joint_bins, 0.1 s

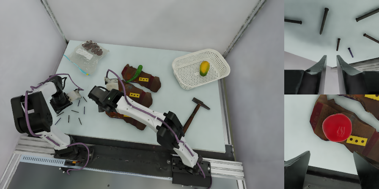R joints 65 127 120 -62 24 51, 241 126 141, 50 13 -85, 20 -98 -3, 85. L joints 22 98 55 -46 -11 68, 222 467 36, -6 18 -98, -72 -69 -8, 19. Camera -91 -43 955, 46 3 -89, 10 -99 2

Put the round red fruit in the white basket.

128 128 128 128 128 129 255 128 128 128 128 128 128 55
